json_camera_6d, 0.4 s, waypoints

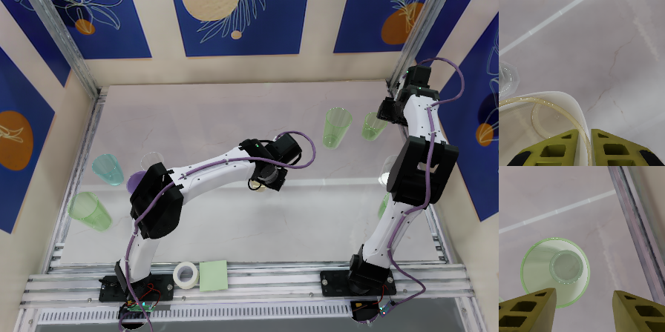R 454 -159 1039, 14 2 99, 95 29 -14, 39. L 64 37 972, 16 19 97, 87 44 -23, 6. Camera 948, -2 -51 -86
{"right": {"position": [0.454, -0.159, 1.039], "rotation": [0.288, -0.957, -0.021, 0.947, 0.288, -0.144], "gripper": 0.039}, "left": {"position": [0.064, 0.037, 0.972], "rotation": [0.471, -0.877, 0.090, 0.867, 0.442, -0.228], "gripper": 0.006}}

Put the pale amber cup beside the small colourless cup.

{"right": {"position": [0.458, -0.149, 1.075], "rotation": [0.291, -0.957, -0.002, 0.947, 0.288, -0.145], "gripper": 0.039}, "left": {"position": [0.061, 0.042, 0.985], "rotation": [0.470, -0.876, 0.109, 0.868, 0.436, -0.239], "gripper": 0.000}}
